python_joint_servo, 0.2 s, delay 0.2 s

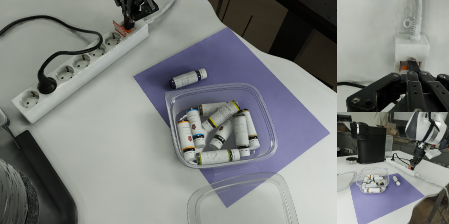R joints -26 32 2 -131 23 174 -51, 506 -247 52, 20 -3 -98, -6 100 -5, 1. Camera 756 163 555, -30 -34 -89, -75 66 0
arm.servo_j([-0.453, 0.564, 0.039, -2.281, 0.409, 3.042, -0.894])
arm.gripper.move(0.001)

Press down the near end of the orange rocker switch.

arm.servo_j([-0.410, 0.514, -0.004, -2.287, 0.394, 2.990, -0.867])
arm.gripper.move(0.000)
